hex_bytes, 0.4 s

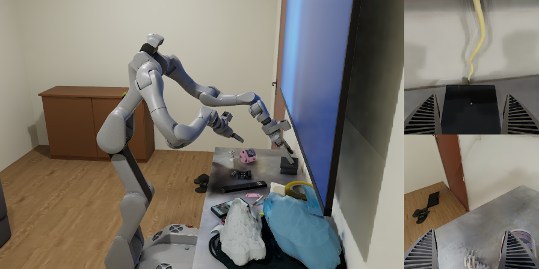R 188 762 2024, 45 60 66, 78 9 -61, 119. L 495 800 1826, 59 80 -13, -22 0 -98, 119. Base. Camera 887, 0 34 94, 100 0 0

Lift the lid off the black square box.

6167B598C76272E77E021800800800800800800030800800800
